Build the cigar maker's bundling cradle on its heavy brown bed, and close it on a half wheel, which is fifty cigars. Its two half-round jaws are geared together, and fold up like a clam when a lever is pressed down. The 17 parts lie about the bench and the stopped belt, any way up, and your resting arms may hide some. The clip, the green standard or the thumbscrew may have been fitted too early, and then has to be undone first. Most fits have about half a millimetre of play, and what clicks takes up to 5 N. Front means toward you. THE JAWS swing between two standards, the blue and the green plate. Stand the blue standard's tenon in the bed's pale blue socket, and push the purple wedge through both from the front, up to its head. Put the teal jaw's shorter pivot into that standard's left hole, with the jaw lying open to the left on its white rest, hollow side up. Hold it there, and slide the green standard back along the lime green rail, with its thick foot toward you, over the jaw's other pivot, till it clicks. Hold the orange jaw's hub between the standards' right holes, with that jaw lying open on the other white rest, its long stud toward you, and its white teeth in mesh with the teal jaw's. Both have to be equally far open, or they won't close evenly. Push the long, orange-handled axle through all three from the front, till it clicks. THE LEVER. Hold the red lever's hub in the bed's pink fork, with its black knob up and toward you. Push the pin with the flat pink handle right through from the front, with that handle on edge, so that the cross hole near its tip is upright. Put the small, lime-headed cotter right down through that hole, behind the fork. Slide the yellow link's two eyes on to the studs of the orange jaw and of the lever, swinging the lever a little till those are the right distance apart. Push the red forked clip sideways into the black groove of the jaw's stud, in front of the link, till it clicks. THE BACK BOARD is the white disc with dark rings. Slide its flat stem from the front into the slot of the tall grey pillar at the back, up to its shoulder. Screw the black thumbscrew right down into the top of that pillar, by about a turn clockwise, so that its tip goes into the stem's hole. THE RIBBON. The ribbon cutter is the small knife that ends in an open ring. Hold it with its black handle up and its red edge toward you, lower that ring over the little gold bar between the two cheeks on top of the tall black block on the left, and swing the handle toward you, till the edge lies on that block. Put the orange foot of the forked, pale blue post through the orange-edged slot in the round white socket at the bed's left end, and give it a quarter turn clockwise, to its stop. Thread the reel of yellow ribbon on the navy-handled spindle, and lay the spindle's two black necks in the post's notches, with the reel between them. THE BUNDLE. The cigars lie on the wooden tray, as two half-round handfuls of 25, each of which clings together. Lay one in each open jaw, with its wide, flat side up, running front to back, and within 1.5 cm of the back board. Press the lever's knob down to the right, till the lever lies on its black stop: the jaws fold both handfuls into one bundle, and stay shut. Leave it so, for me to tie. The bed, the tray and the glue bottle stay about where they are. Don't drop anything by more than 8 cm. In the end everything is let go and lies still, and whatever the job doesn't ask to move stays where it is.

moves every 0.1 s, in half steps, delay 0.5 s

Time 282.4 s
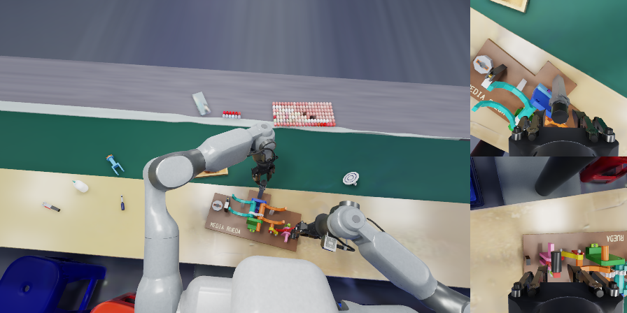C563 R561767298475597506407474525033e646692230 L531763351508598480591501542045e452661319

hold
hold
hold
L500502498500500500460
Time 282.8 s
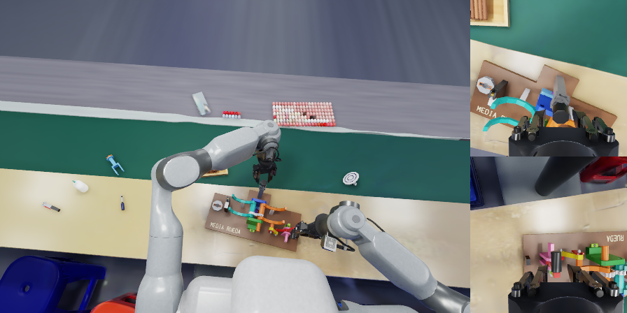C563 R561767298475597506407474525033e646692230 L531763351502598479599502517045e455664320

L500502500500500500460
L500500500500500500465
L500500500500500500475
L500500500500500500475
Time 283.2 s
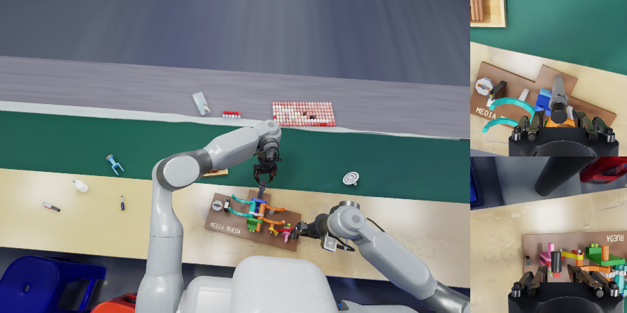C563 R561767298475597506407474525033e646692230 L531763351502598478599501516045e456665320

L500500500500500500475
hold
hold
hold
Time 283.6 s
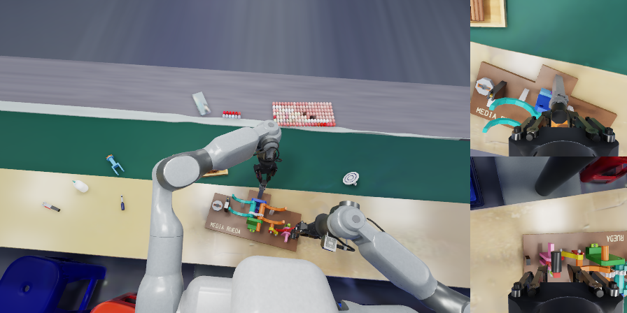C563 R561767298475597506407474525033e646692230 L531763351502598478599501516025e455665320

hold
L500500500500484500490
L500500500500468500490
L500500500500462500490
L500500500500462500490
L500500500500464500490
L500500500500464500490
L500500500502462500490
L500500500502462498490e468502498
L500500498500464498490e468508500
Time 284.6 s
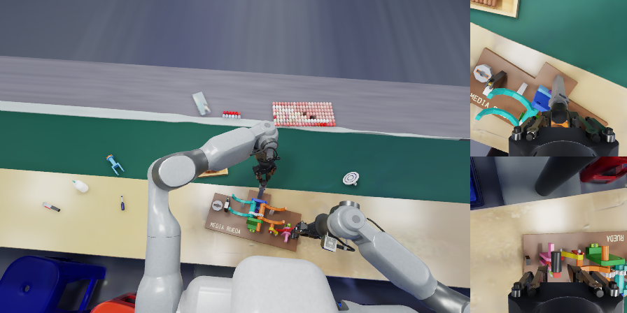C563 R561767298475597506407474525033e646692230 L531763351506598479593502537025e452664320

L502500498500464500490
L502500500500464500490
L502500500500464500490
L502500500500462500490
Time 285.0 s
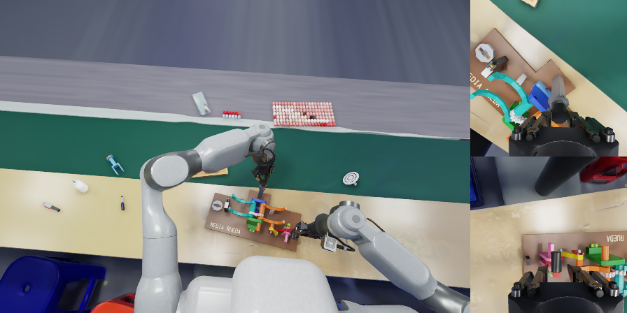C563 R561767298475597506407474525033e646692230 L531763352512598482579502561025e448662319

L502500500502462500490e470514500
L502502500502464500490e470516500
L502500498500464498490
L502500500502464498490
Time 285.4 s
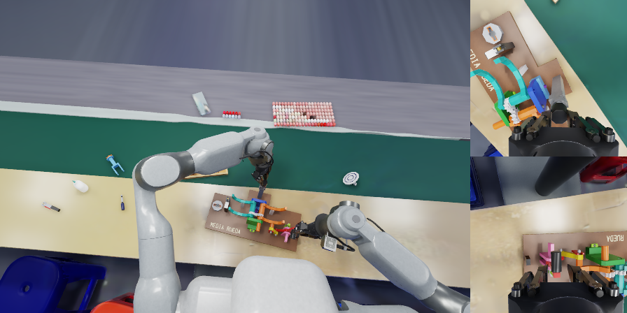C563 R561767298475597506407474525033e646692230 L531763352516598485560502580025e442662318

L502502500502464500490
L502502500500464500490e498482492
L502500500500464500490e521438481
L500502500502466502490
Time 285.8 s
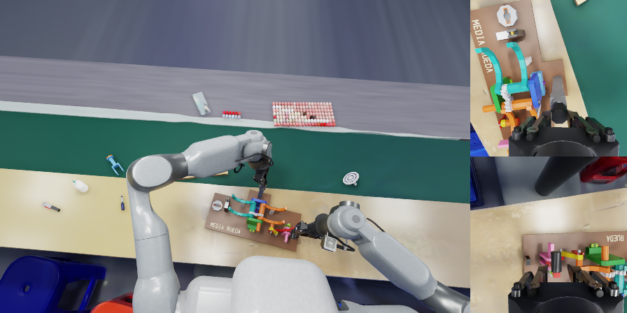C563 R561767298475597506407474525033e646692230 L531763352519598490538502592025e438664318

L500502500504466502490
L500502500502464500490e536438474
L500502500502466500490e537446476
L500502502502466502490
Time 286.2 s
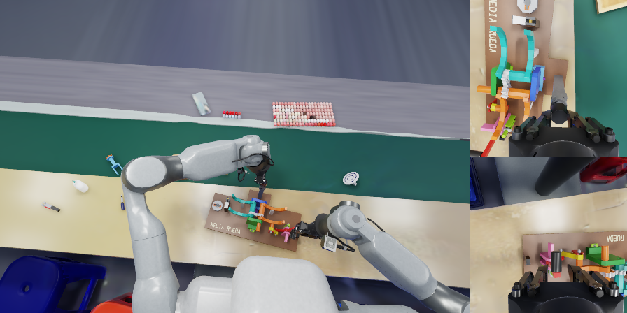C563 R561767298475597506407474525033e646692230 L530762351522597496508503600025e435663317

L500502500502464502490
L502502500502464500490e531468482
L502502502502464500490e537464480
L500502502502464500490
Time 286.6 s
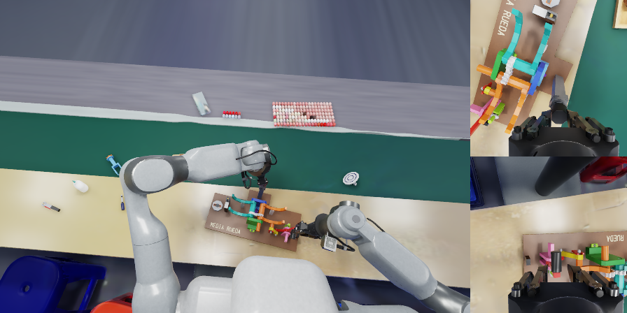C563 R561767298475597506407474525033e646692230 L530762351522598502480502598025e441650312

L502502502500464500490
L502502502500464500490
L502502502502464500490
L502502502502464500490e508504503
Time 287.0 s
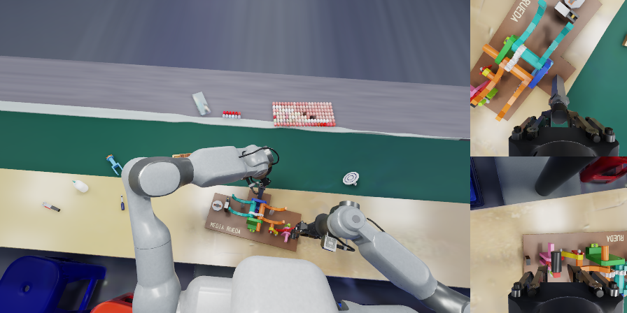C563 R561767298475597506407474525033e646692230 L530762351520598508455502589025e446644309

L500502502502464500490e499514510
L502502502500464498490
L502502502500462500490
L502502502500462500490e503518514
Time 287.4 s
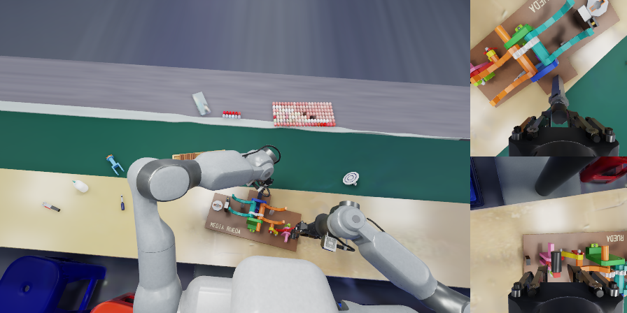C563 R561767298475597506407474525033e646692230 L530762351517598513432502574025e452640307

L500502502502464500490e491530523
L502502500500462498490
L502500502500462500490
L500500504500464500490e499532520
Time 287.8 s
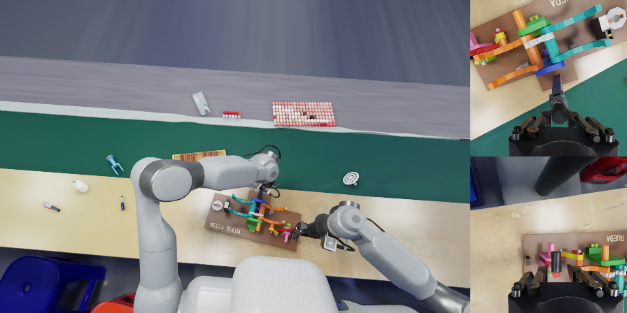C563 R561767298475597506407474525033e646692230 L530762351513598517415502553025e453640307

L500500504500464500490e490544529
L502500502500462498490
L502500502500462500490
L500500502500462500490e501538522
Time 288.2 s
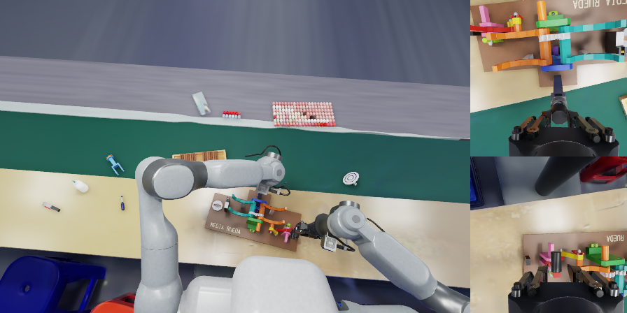C563 R561767298475597506407474525033e646692230 L530762350508598520404502527025e454643309

L500500504500462500490e494548526
L502500502500462498490
L502498502500462500490
L500498502500478500490e506518508
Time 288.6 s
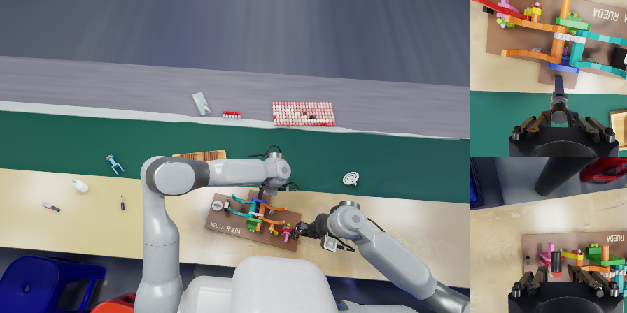C563 R561767298475597506407474525033e646692230 L530762350502598522400502500025e455649313

Le497516508
hold
hold
hold
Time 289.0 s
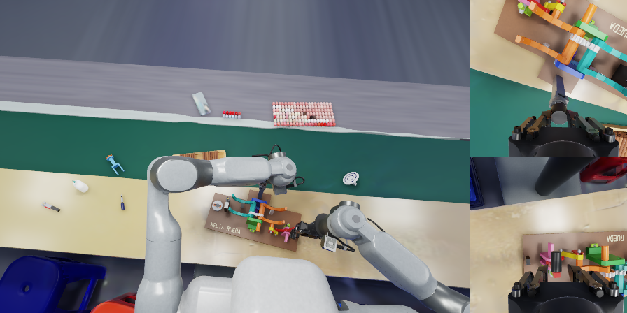C563 R561767298475597506407474525033e646692230 L531762350496598521404502473025e456654316

R502500506e500498502
R503502522502506504500e500500502
R507506546505514510500e500500500
R516512569507520512500e500502498
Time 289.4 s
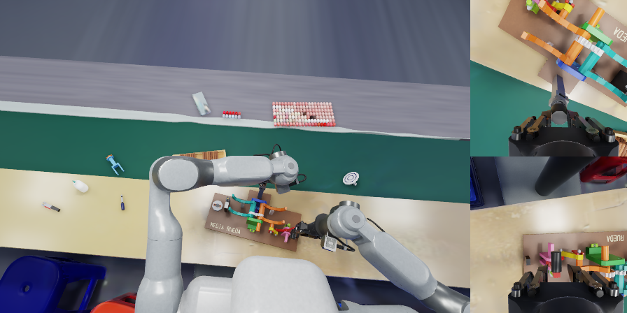C563 R561767298475597506407474525033e646692230 L531762350495598521406502467025e456656317

R530516590509526513500e500502498
R545524605511530515500e500502496
R565530616515534515500e500504494
R588536621517536513500e500504492
R610540619519536511500e500504492
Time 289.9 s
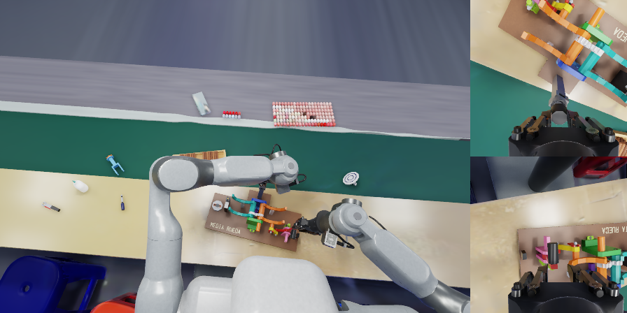C563 R561767304471595510410469530033e646692230 L531762350495598521406502467025e456656317

R629544614520534507500e500504494
R647548603522532503500e500504494
R658550586522528499500e500504494
R664554564520526497500e500504492
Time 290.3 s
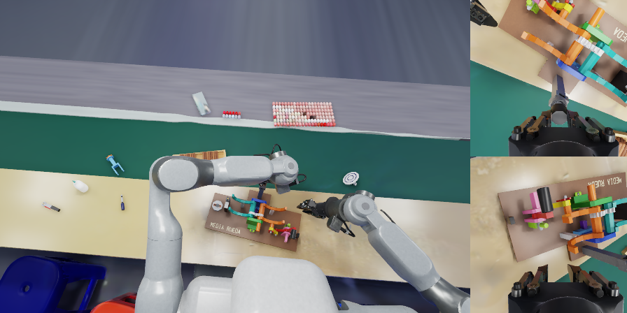C563 R567770324465590524420458542033e646693229 L531762350495598521406502467025e456656317

R665552546520522493500e500504492
R660550526517518491500e500504492
R647544511513512491500e500502494
R632540498511510489500e500502496
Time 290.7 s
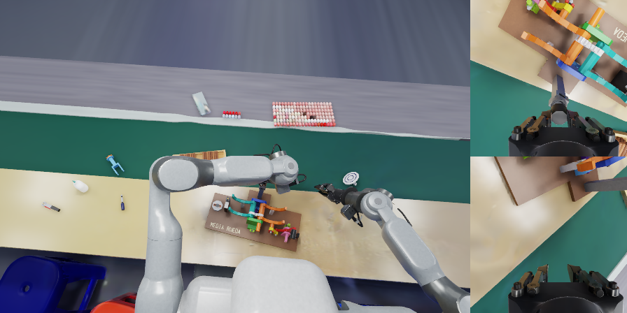C563 R594778351468581549434444550033e646693228 L531762350495598521406502467025e456656317

R612534491509506489500e500502494
R587528485507504492500e500502496
R567522486503504492500e500502496
R539516488e500500498
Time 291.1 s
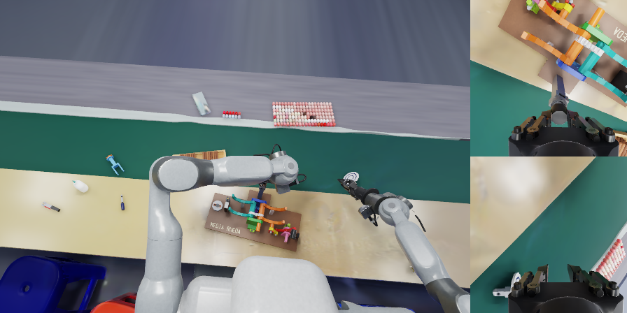C563 R624786361479574564438439550033e646694227 L531762350495598521406502467025e456656317

R516508493e500500500
R506502498
hold
hold
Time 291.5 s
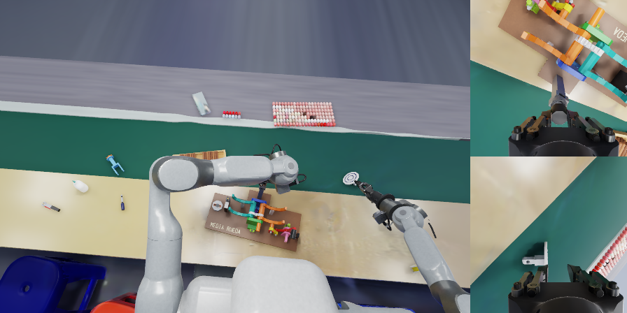C563 R644791361486570570436439547033e646694226 L531762350495598521406502467025e456656317

hold
hold
R497516516502498500483
R494532532502498502483
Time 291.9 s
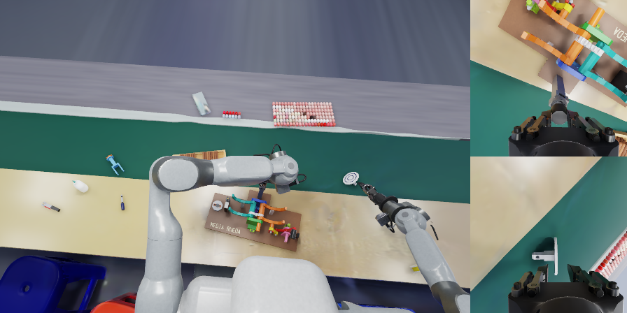C563 R648792360487570570436440548033e646694226 L531762350495598521406502467025e456656317

R493532520498498500487
R493530516496496500500
R495528522
R495530524
R493522512
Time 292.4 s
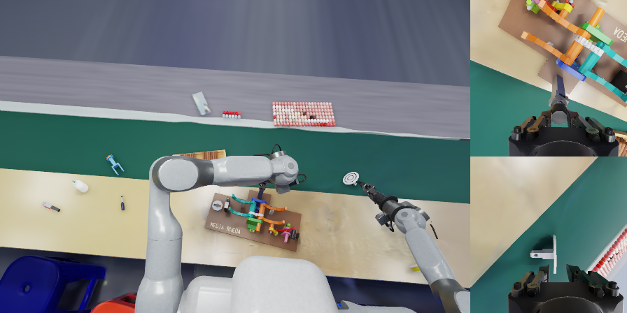C563 R648793362487568572436439547025e646693229 L531762350495598521406502467025e456656317

R495518510
R497514510
R495514512
R495512510
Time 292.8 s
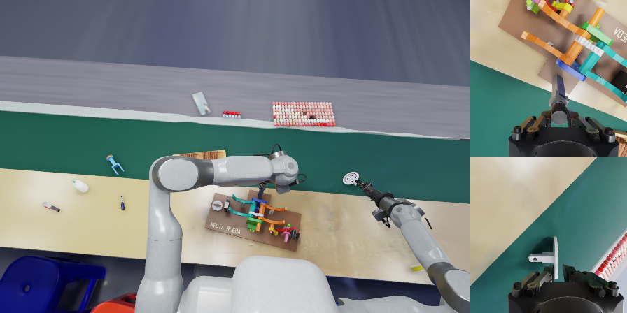C563 R647798367485569571436439546017e645689241 L531762350495598521406502467025e456656317

R497510510
R497506508
R497506508
R497506508
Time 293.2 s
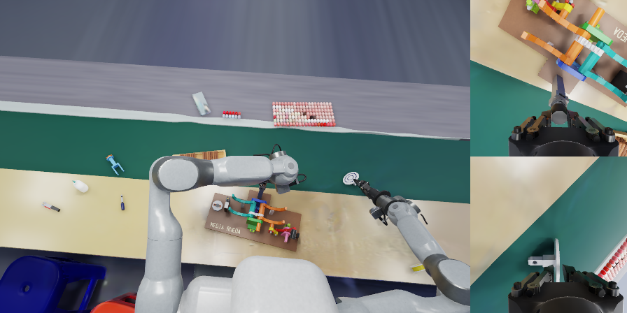C563 R646801369485569571436439546017e644689247 L531762350495598521406502467025e456656317

R497506508
R498504508
R498500506
hold
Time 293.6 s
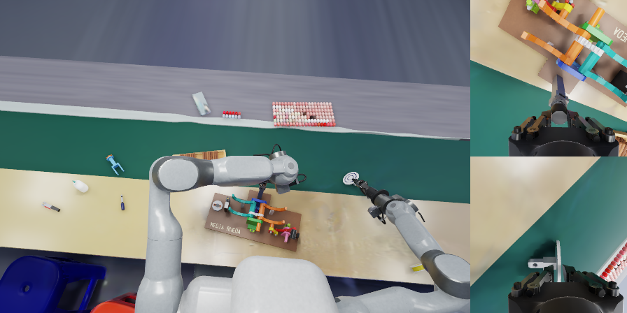C563 R646803370485570570435439546017e643689250 L531762350495598521406502467025e456656317

hold
hold
hold
hold
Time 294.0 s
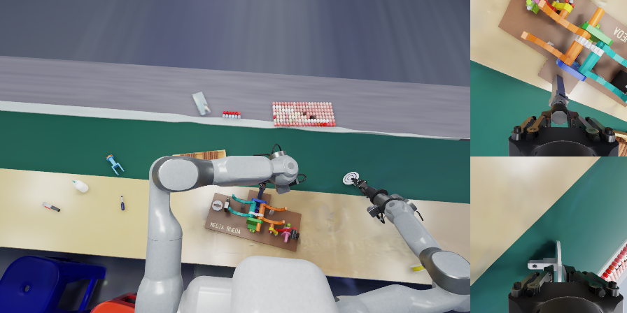C563 R646804371485570570435439546017e643689251 L531762350495598521406502467025e456656317

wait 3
R500502498500500500483
R500500500500500500483
R498500500500500500491
hold
hold
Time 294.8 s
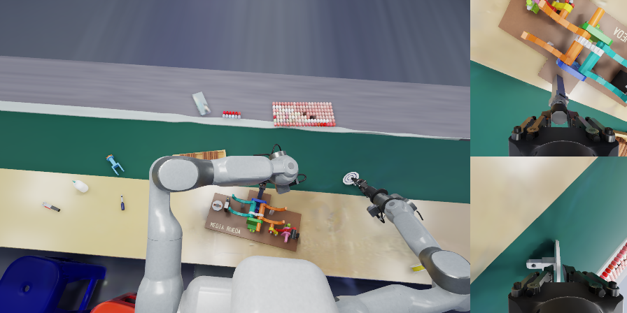C563 R646804372485569571436439546017e643689252 L531762350495598521406502467025e456656317

hold
hold
hold
hold
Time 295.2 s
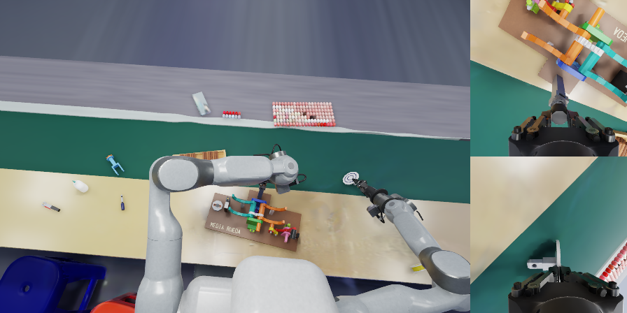C563 R646804372485569571436439546005e643689251 L531762350495598521406502467025e456656317

hold
R486490503502494502496e500498496
R444458509502482502496e503488488
R397416516504468502496e505478476
R363376518510456499496e506472464
R352358509514450495496e507474457
R361356495513448489496e507480453
R383368487513454485496e505486456
R417392487513464485496e504492464
R451430491509478489496e503498476
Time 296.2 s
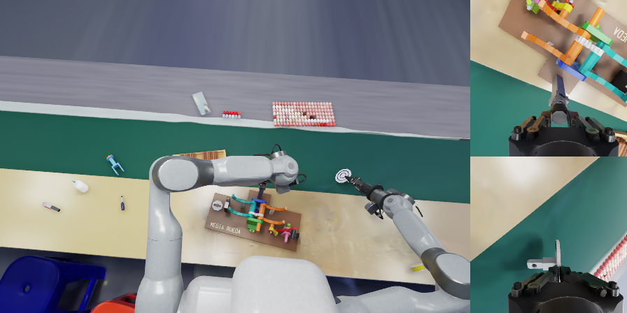C563 R630795372473569567430438535005e644687249 L531762350495598521406502467025e456656317

R484470497506492496496e501500488
R500492500
R504502498
hold
